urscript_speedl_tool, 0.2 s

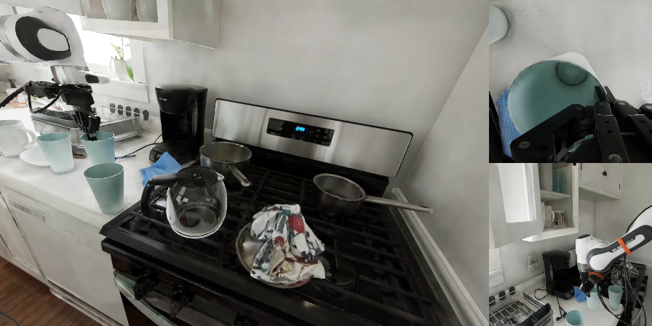R -473 276 621, 11 99 -6, -86 12 49, 3. Camera 423, 5 44 90, 99 -11 0

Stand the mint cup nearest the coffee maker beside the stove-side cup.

speedl(in_tool([0.114, -0.060, 0.010, 0.00, 0.00, 0.00]), a=5)
rq_move(254)
